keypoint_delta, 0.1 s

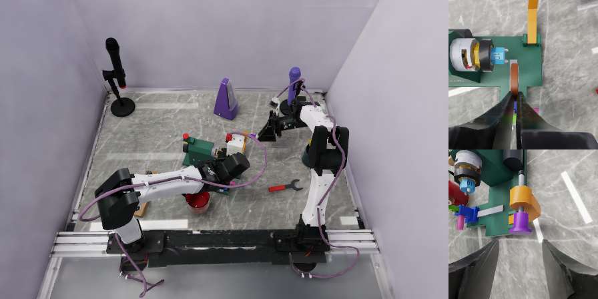R 183 860 579, -93 36 2, 22 51 83, 54. L 46 822 424, 20 58 79, 97 1 -25, 8. Camera 978, 3 86 51, 100 -3 0

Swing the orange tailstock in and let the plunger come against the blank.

R485506504501502500498498493 L500500500492500502508500498
